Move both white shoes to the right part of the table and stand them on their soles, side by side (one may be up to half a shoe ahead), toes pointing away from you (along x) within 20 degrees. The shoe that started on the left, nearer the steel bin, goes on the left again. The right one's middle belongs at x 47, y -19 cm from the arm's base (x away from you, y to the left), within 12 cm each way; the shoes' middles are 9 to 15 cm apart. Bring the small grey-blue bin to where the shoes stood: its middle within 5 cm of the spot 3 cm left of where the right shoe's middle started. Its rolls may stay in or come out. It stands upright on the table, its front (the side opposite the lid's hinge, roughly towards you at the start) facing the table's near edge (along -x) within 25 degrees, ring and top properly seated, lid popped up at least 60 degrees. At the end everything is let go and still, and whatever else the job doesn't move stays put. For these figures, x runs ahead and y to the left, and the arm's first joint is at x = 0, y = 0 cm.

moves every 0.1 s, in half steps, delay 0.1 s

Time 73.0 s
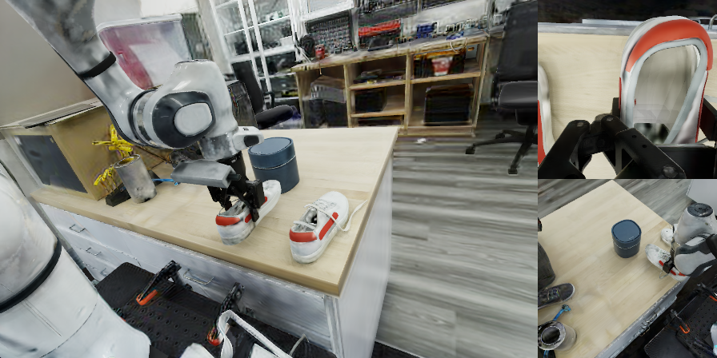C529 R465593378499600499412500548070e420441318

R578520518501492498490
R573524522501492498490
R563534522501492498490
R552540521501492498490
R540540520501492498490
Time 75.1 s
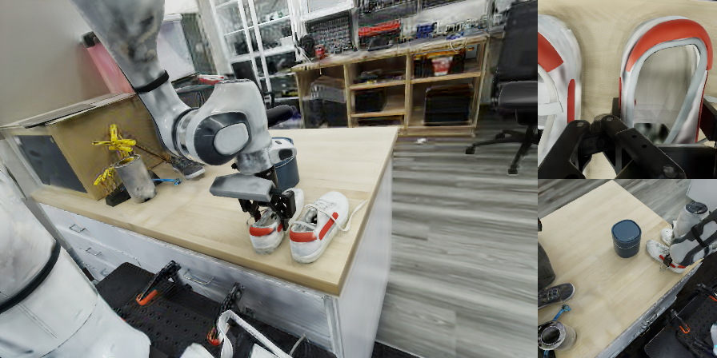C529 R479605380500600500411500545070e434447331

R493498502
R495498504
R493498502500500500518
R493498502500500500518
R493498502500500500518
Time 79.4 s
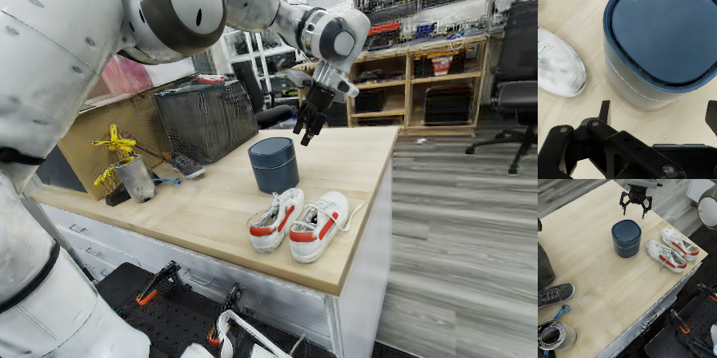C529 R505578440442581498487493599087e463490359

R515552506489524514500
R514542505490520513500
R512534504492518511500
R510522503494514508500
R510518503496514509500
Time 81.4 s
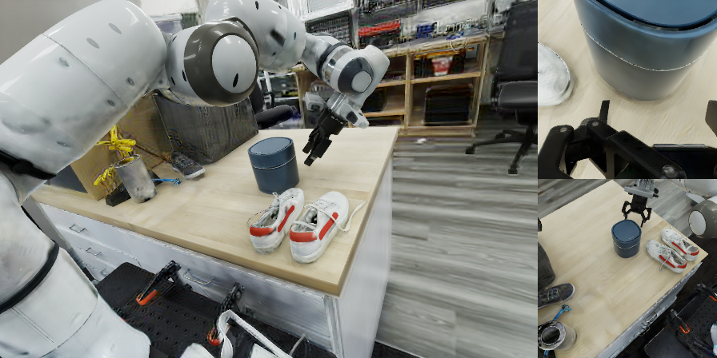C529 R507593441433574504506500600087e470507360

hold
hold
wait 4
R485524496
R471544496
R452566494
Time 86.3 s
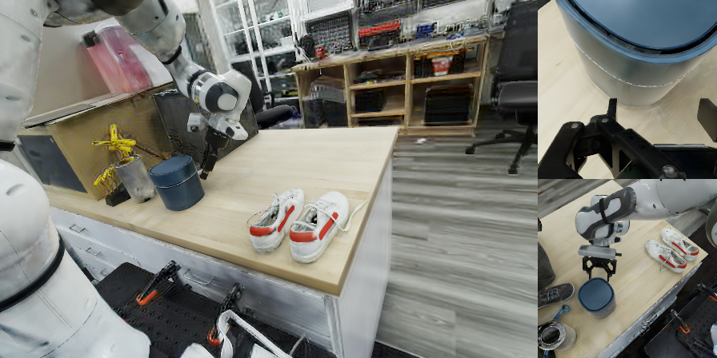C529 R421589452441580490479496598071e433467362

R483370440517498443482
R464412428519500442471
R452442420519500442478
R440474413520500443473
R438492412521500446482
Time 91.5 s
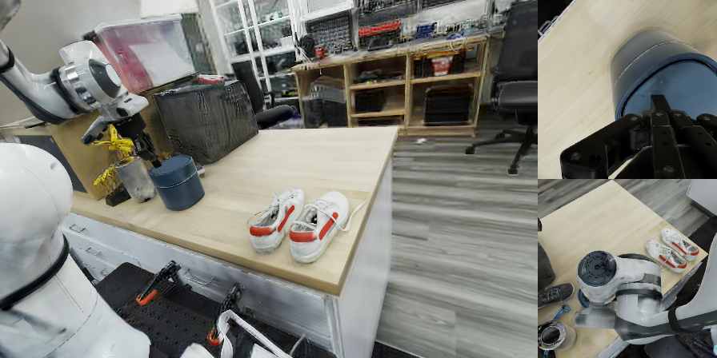C529 R397571435508599514472489595000e408442328

R500520513
R499518512
R498518509
R500518507
R498520506
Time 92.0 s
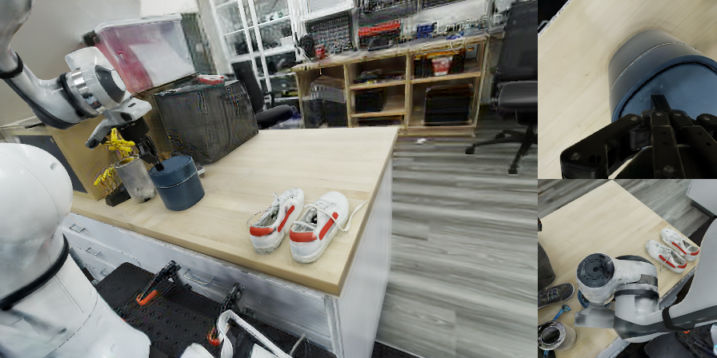C529 R397574436508599514472489595000e408443331

R499516504
R499518504
R499522502
R499528502
R499528502
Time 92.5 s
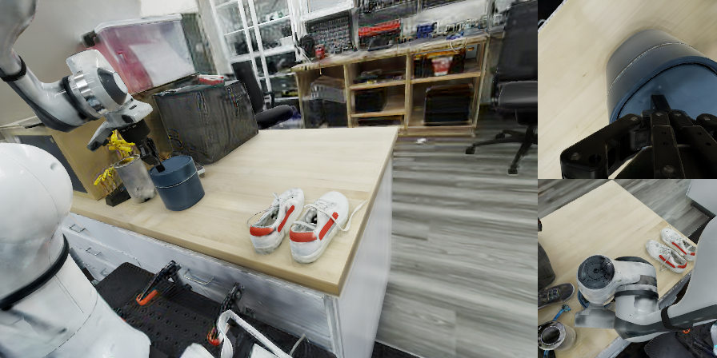C529 R397575436509599515472488595000e408443332

R500500500500500500500
hold
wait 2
R501482498
R501462498
R492432484
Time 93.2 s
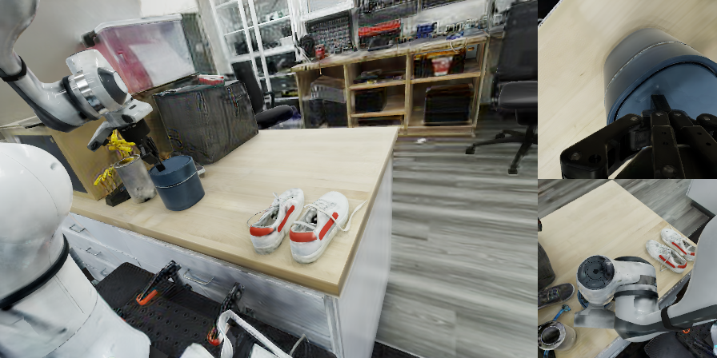C529 R397574437509598515472488595000e408443331

R484408468
R468396439499498502520
R453394415499498502520
R450404400499498502540
R451416391500498500540
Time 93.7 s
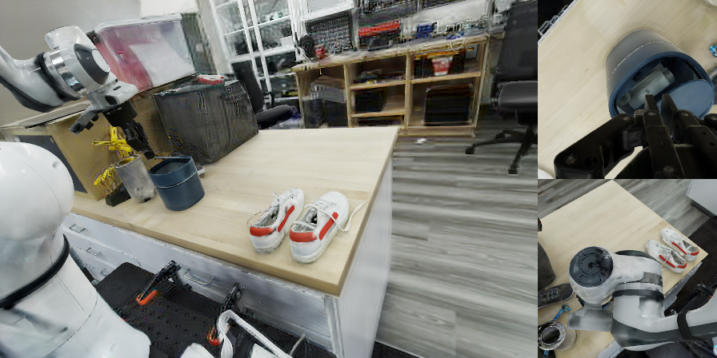C529 R393560434509598515472488595015e406441321

R466428405500498500540
R478438419500498500540
R490458443499500502540
R497476458499500502540
R500492470498500503534
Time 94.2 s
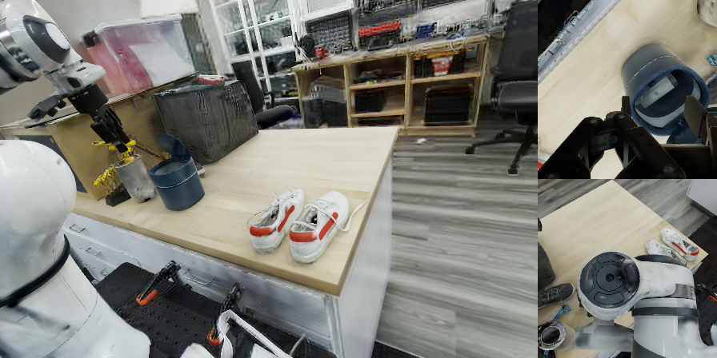C529 R387547423510598516472488595058e405439304

R499502474498500503525
R498504476498498503516
R499502477498498503508
R498502479
R500500483
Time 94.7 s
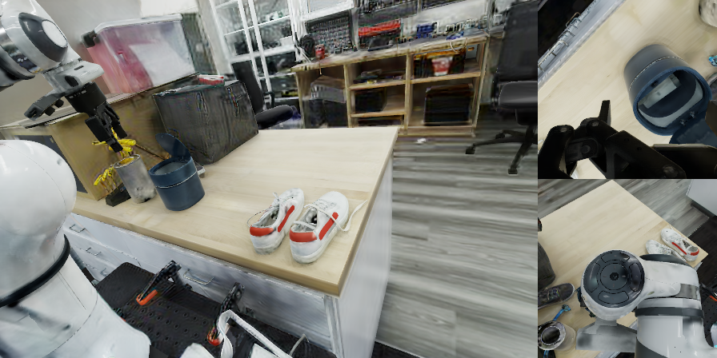C529 R387547421509598515472488595087e405439302

R502498487
R503498492
R504498498
R504500501
R503500502
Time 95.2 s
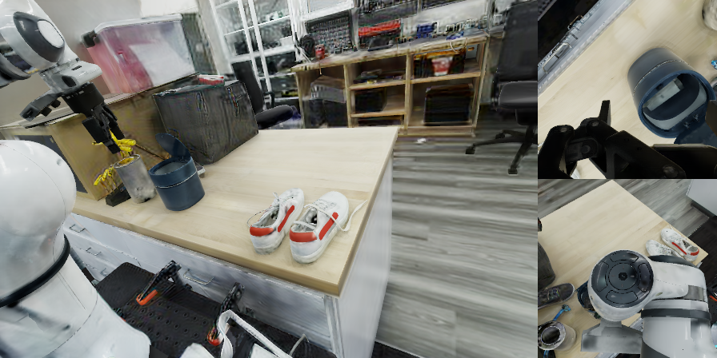C529 R387547419509598515471488595087e405440300

hold
hold
hold
hold
hold
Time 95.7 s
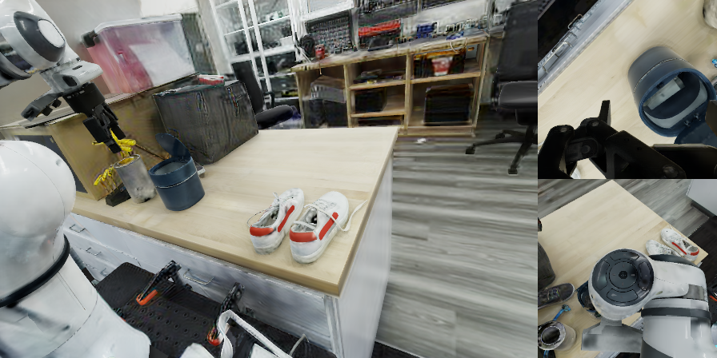C529 R387547419509598515471488595087e405440299

hold
hold
hold
hold
hold
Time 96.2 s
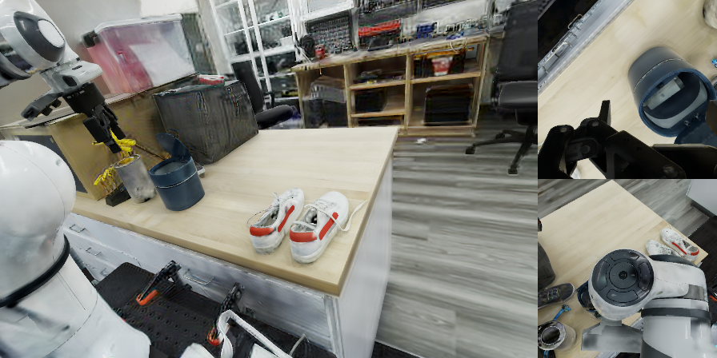C529 R387547419509598515471488595087e405440299

hold
hold
hold
hold
hold
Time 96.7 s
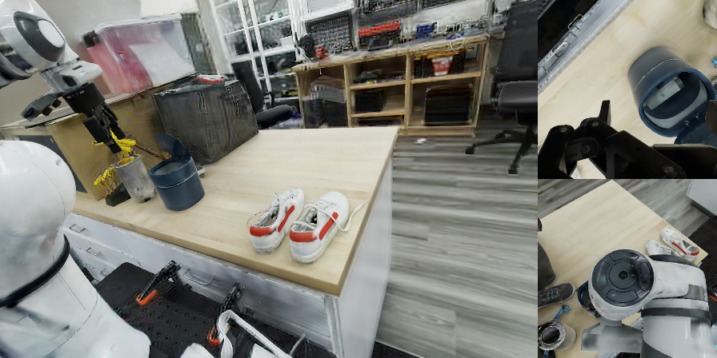C529 R387547419509598515471488595087e405440300

done
